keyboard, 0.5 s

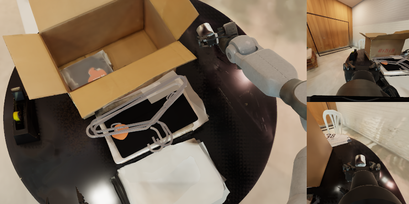R 220 1245 806, -25 71 66, 92 -5 39, 89. L -275 1116 156, -34 29 89, 93 -1 36, 89. Camera 1294, 0 93 38, 100 0 0

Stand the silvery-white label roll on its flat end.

R> a3 f14 w9
